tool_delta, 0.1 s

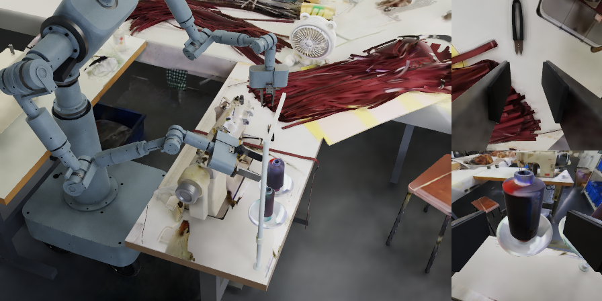R 112 1353 1341, 90 42 -12, -13 0 -99, 88. L 174 1490 1867, 0 100 -1, -100 0 -6, 36. Camera 1620, 0 69 73, 100 0 0

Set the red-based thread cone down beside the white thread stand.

R502501532500500500500 L500500500500500500499
